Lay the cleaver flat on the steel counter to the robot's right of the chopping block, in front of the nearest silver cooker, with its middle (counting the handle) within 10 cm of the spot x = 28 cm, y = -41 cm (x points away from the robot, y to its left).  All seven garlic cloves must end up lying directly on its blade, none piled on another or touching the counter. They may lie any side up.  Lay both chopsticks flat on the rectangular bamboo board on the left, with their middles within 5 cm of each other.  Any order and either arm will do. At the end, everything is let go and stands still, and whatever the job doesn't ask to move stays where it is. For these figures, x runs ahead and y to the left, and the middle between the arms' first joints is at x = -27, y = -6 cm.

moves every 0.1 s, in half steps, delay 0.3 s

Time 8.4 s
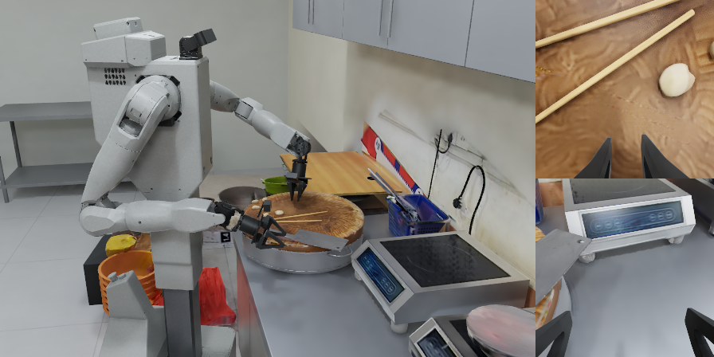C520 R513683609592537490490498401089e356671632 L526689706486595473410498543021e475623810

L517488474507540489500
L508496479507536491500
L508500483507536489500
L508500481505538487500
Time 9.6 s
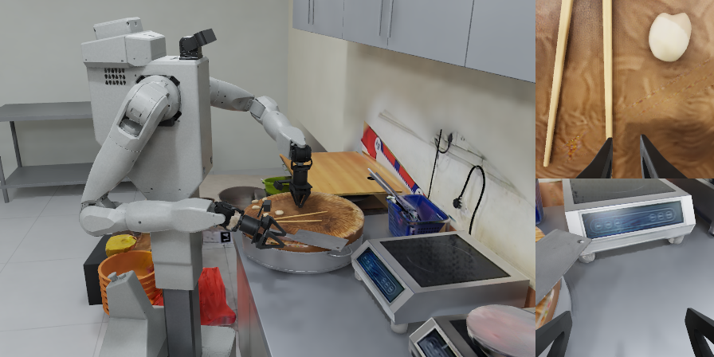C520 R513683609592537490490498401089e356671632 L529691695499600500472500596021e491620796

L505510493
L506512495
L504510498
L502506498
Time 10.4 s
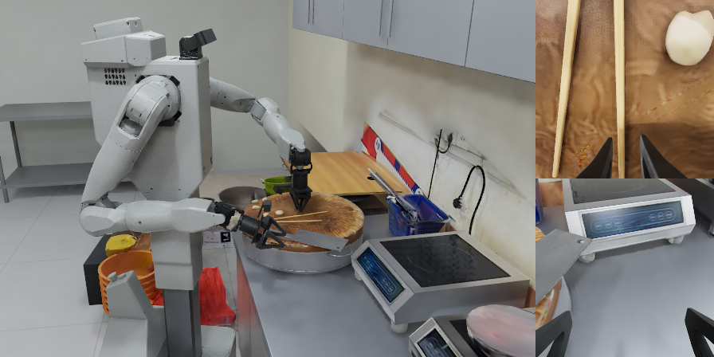C520 R513683609592537490490498401089e356671632 L530694694500600500473500596021e492621794

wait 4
L500506498
L502512496
L502512496
L498514498
L496516498
L498514498
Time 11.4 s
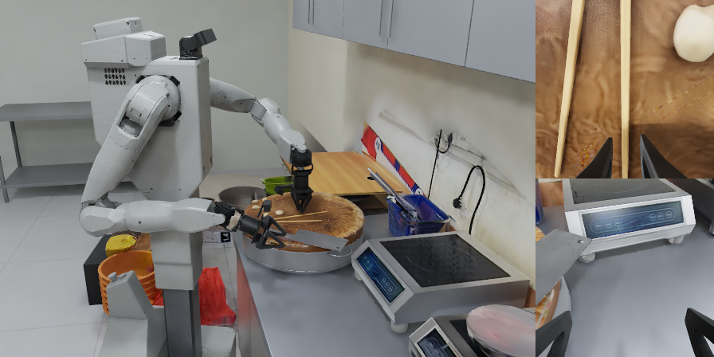C520 R513683609592537490490498401089e356671632 L531695693501600499473501596021e492621793

L498514498
L498516500
L498514500502502502500
L498514502
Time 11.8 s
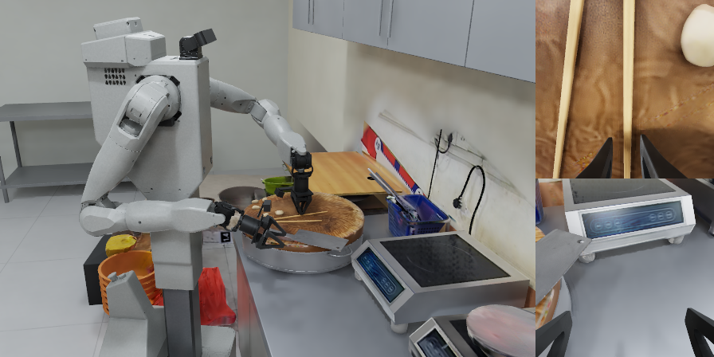C520 R513683609592537490490498401089e356671632 L531697693500600499473501596021e492622792

L498514498
L498514500
L496516502
L500500500
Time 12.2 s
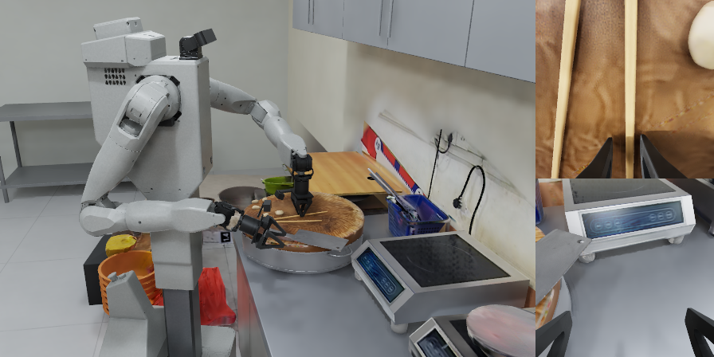C520 R513683609592537490490498401089e356671632 L531699692500600500474500597021e493623791

hold
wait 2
L500502500500500500479
L500502500500500500479
L498502502500500500492
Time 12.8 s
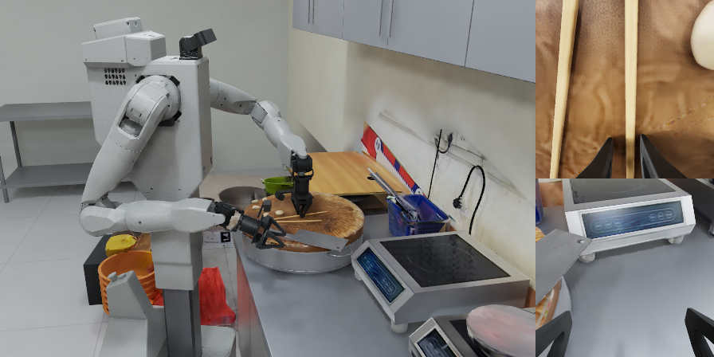C520 R513683609592537490490498401089e356671632 L531700692500600500474500597021e493623791

L498502502500500500495
L498502502500500500495
L498500500500500500495
L498484500
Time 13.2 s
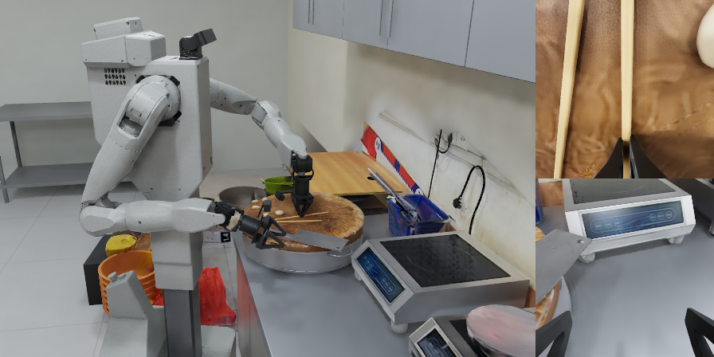C520 R513683609592537490490498401089e356671632 L531700692500600499474501597005e493623791

L498468500
L502454498
L508444499
L512458499
L510478499
L504494500
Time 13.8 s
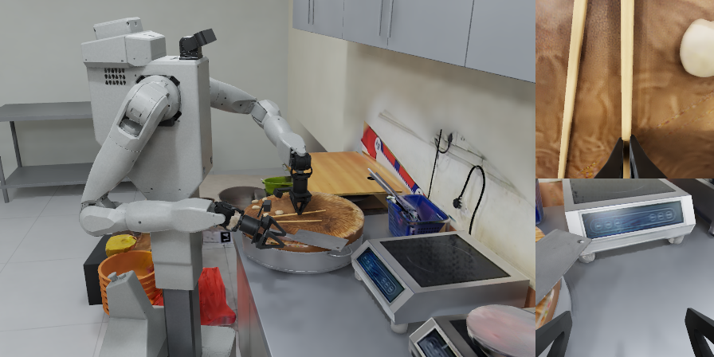C520 R513683609592537490490498401089e356671632 L530694692499600500475499597005e493622791

hold
hold
L506498516
L511498529
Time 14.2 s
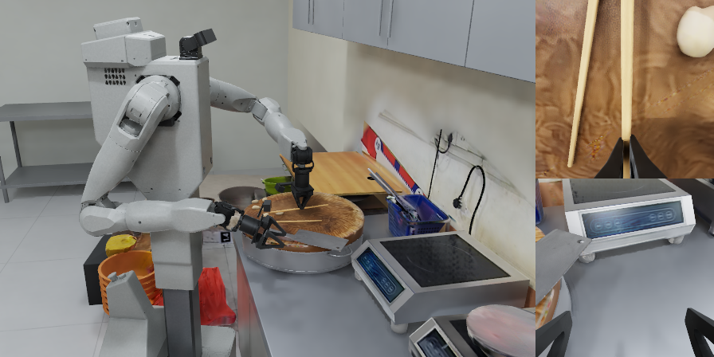C520 R513683609592537490490498401089e356671632 L531691691500600500475500597005e493620793

L519496550
L525494564
L528494574500494500495
L530492575500492500495
L532490571500490498495
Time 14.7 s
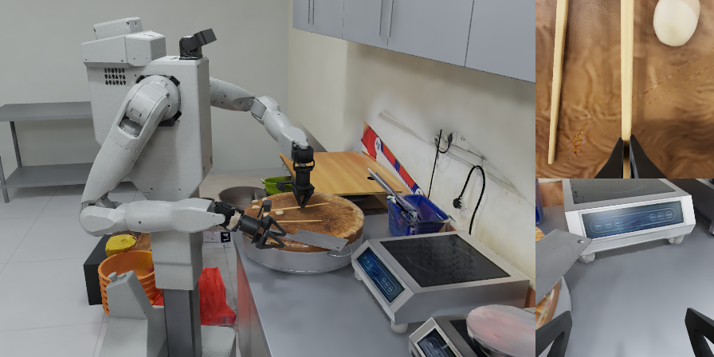C520 R513683609592537490490498401089e356671632 L533692700499600500475499597005e491618797

L531490569500490498495
L531490569498488500495
L529490569498488500495
L532490573500488498495
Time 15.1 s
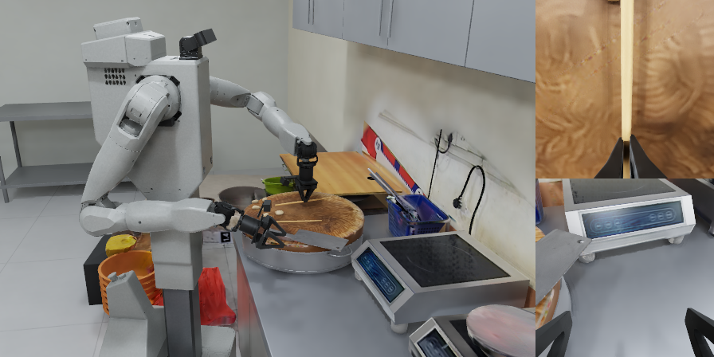C520 R513683609592537490490498401089e356671632 L537691713499600500470499595005e486615806

L530492571500488498495
L530492571500488500495
L530490571498488500495
L531490569498488498495
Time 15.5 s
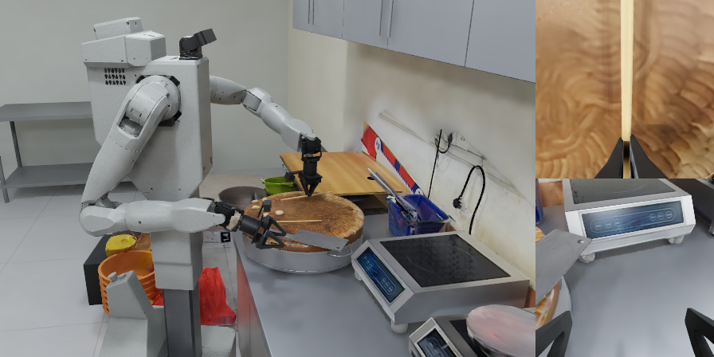C520 R513683609592537490490498401089e356671632 L543690728498600500461499592005e480611813

L532490571500488498495
L530492571500490500495
L529492569498490500495
L529492569498488498495e478498518
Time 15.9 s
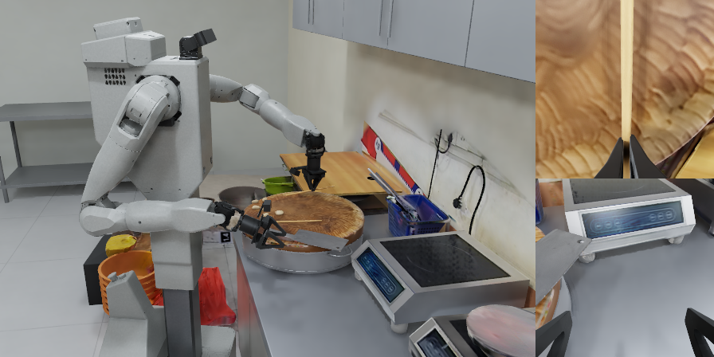C520 R513683609592537490490498401089e356671632 L547690740498600499455500589005e476609817

L530494571500488498495e478500516
L524502572500488500495
L520510572500490502495
L521506570500488502495
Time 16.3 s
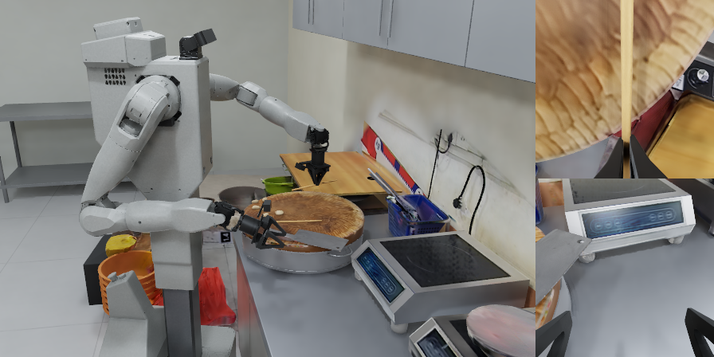C520 R513683609592537490490498401089e356671632 L554687753499600497448502585005e473607821

L525502570500488500495
L527502568498490500495
L527502570498490500495
L528502572500488500495
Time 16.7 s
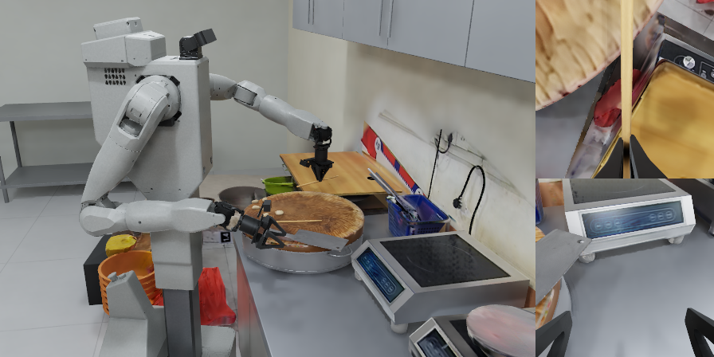C520 R513683609592537490490498401089e356671632 L558690769497600498441500581005e470606823

L527504570500488498495
L527504568498488498495
L527504568498490500495
L525506568500492500495
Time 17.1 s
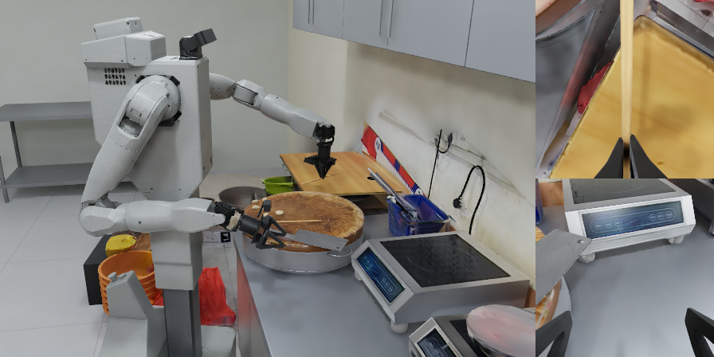C520 R513683609592537490490498401089e356671632 L563691782498600497435500576005e469605824

L527506568500494498495
L527510564
L527516564e507518489
L518512538e505518489
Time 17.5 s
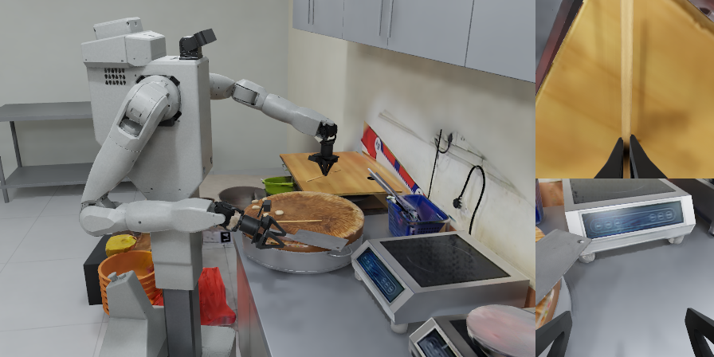C520 R513683609592537490490498401089e356671632 L567693796498600497431501573005e468606824

L508526519
L505536514
L508534515
L505520514
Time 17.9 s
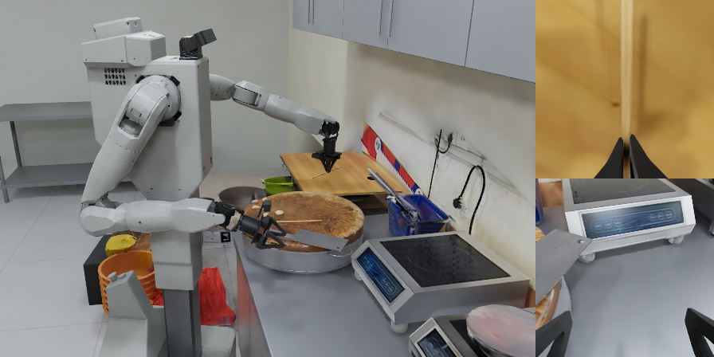C520 R513683609592537490490498401089e356671632 L571695805499600497431502572005e469608823

L504516504
L504518500
L502520496
L499520494
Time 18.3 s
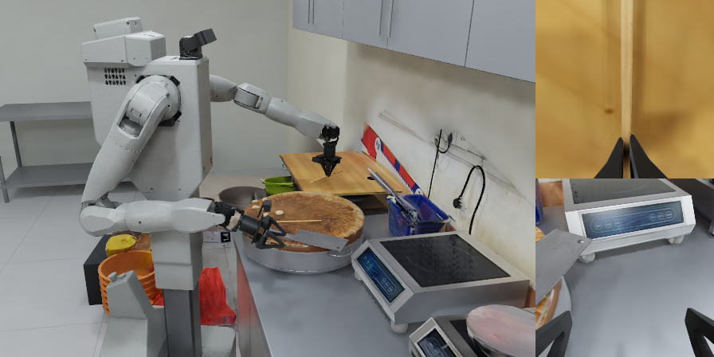C520 R513683609592537490490498401089e356671632 L571699808498600497430501572005e470610822

L500516496
L502514498
L502514498
L502512498
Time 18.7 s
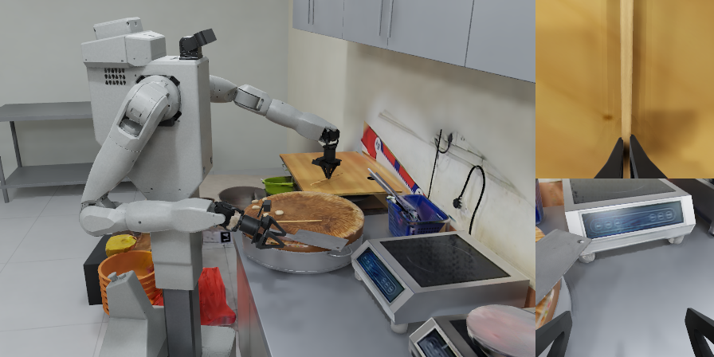C520 R513683609592537490490498401089e356671632 L571703808498600497431501572005e471611821

L502508498500500502514
L502502498500500500514
L504498496500500500512
hold
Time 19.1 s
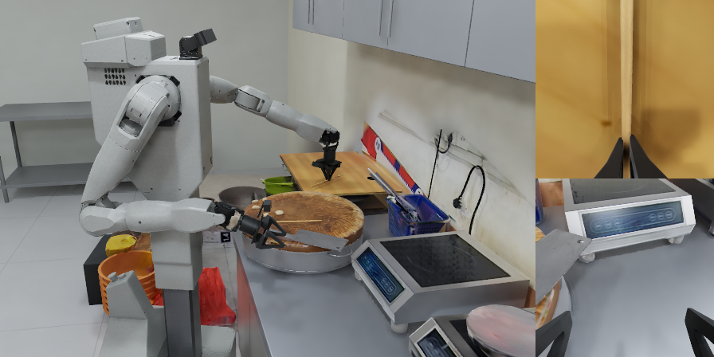C520 R513683609592537490490498401089e356671632 L571705808498600497430501572006e471612820

L502498498
hold
hold
hold
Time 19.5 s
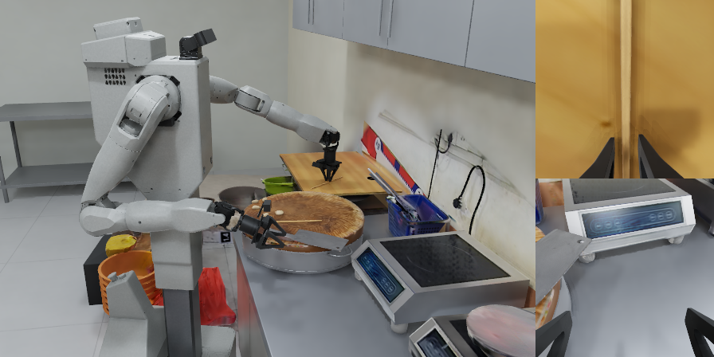C520 R513683609592537490490498401089e356671632 L572705808498600497430501572018e471612820

L502484498
L500468498
L497448486
L494436477
L488442465
L483456450500502498500
L475474438498506498500
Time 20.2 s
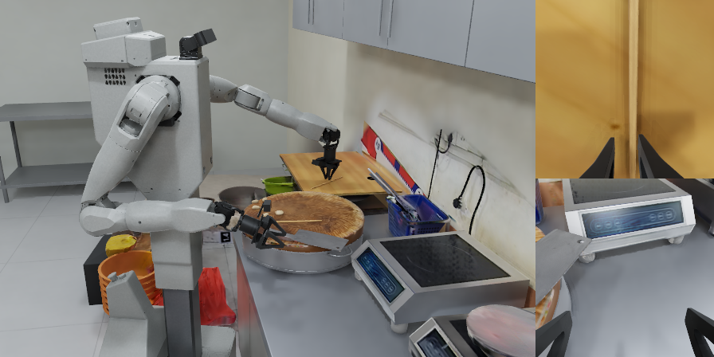C520 R513683609592537490490498401089e356671632 L570698804497600497431500572018e470610821

L473484434500508498500
L471490433500510500500
L471492433500512500500
L471494435500514500500
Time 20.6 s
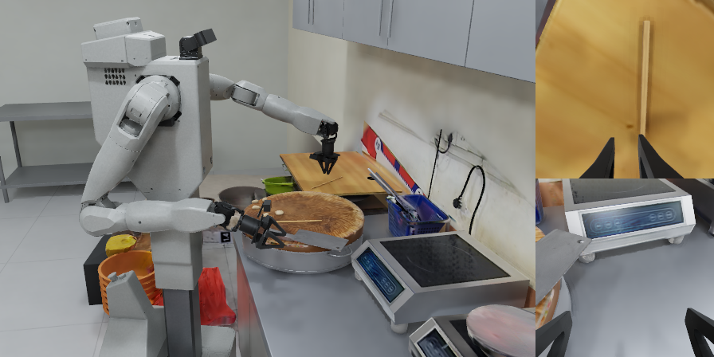C520 R513683609592537490490498401089e356671632 L566691793499600497433502574018e468606824

L471494435502514500500
L471496435502514500500
L471496433500514500500
L471496435500516500500
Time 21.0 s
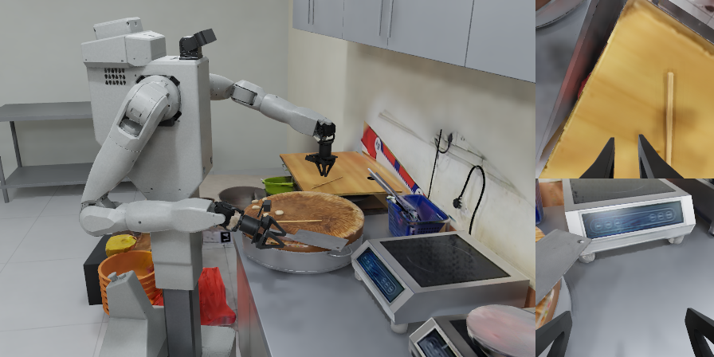C520 R513683609592537490490498401089e356671632 L561689779499600497440502580018e467606825

L471496433502516500500e503518492
L470498429502516500500e505520489
L468504425500514500500
L468504429500514500500
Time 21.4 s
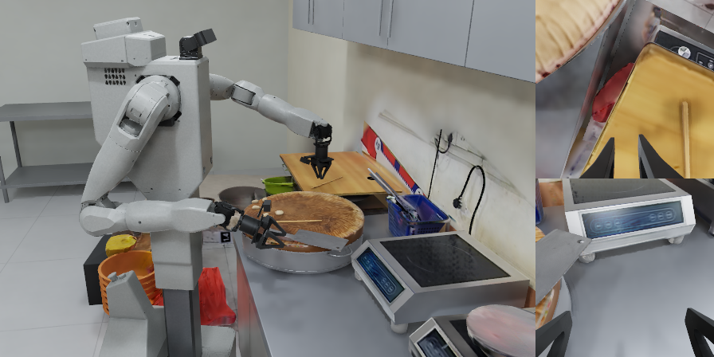C520 R513683609592537490490498401089e356671632 L555687765499600498449501586018e468608824

L473498430500516500500
L473500430500516500500
L472502428500514500500
L472502426500514500500
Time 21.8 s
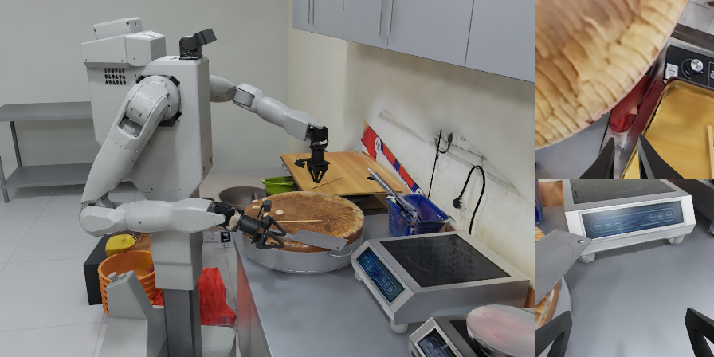C520 R513683609592537490490498401089e356671632 L551687753499600498457501590018e470610822

L472502428500516500500
L473502430500516498500
L472502428500516498500
L472502428500516500500e519528470
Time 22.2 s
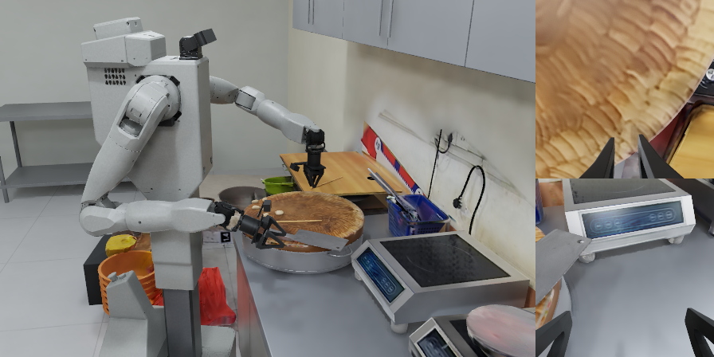C520 R513683609592537490490498401089e356671632 L545688739498600498466501594018e473613818

L472504426500514500500e521528468
L468506425500514500500
L470504427500516500500
L472502428500516498500
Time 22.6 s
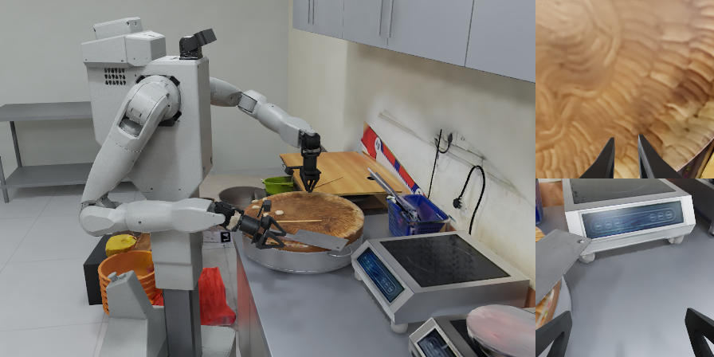C520 R513683609592537490490498401089e356671632 L539688724499600499477501597018e478618812

L474500426500516498500
L472498426500516498500
L474500426500516498500
L474500426500514498500
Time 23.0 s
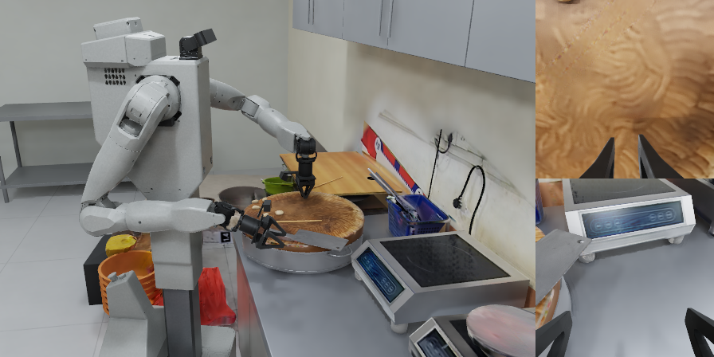C520 R513683609592537490490498401089e356671632 L534689711499600499488501599018e482622805

L472500426500512500500
L472500426500510500500e533504454
L474500428500508500500e533500454
L489494455
